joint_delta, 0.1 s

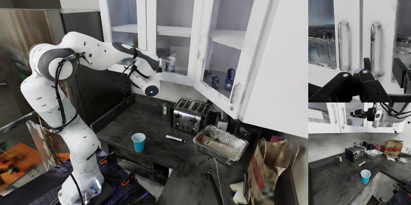R joints -6 -18 1 -141 118 121 47, 587 110 590, 72 69 7, 70 -72 0, 34. Camera -224 -656 943, 65 58 -49, 67 -74 0

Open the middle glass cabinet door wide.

R500509500508502500501501
